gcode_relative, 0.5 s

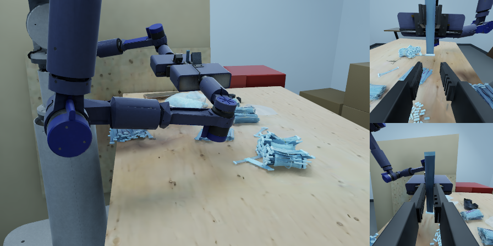R 370 -25 213, 8 98 17, 100 -9 0, 9. L 370 19 164, -7 -97 -24, -100 7 1, 23. Camera -4 -915 365, 36 87 -33, 93 -38 0

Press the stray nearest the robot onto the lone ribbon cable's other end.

T1 G91 G1 X0.9 Y1.3 Z1.2 A1.7 B10.1 C2.0 S3.5
T2 G91 G1 X1.7 Y9.2 Z-17.7 A15.6 B-0.6 C0.1 S23.2
